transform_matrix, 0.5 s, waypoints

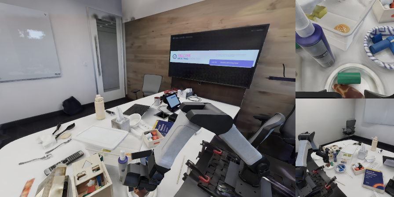R 374 246 73, 68 -35 -65, -50 -87 -6, 74. Camera 87 534 648, 62 -71 -34, -75 -66 3
matrix: 0.540 -0.495 0.680 0.374 -0.358 -0.867 -0.347 0.246 0.761 -0.056 -0.646 0.073; gripper: 0.074

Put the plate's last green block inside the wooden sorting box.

matrix: 0.566 -0.505 0.652 0.376 -0.386 -0.861 -0.331 0.237 0.728 -0.064 -0.682 0.058
